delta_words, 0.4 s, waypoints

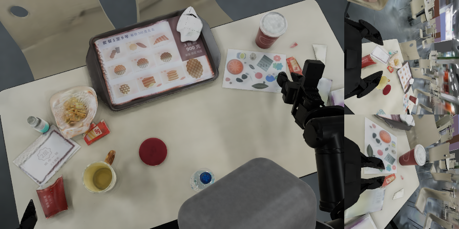R 390 1104 413, 6 70 71, 100 1 -10, 25. L -392 884 13, 8 56 82, 99 3 -11, 92. Camera 1140, 0 97 24, 100 0 0

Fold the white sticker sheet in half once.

R left 1 down 21 near 3 tipaway 0 close 1
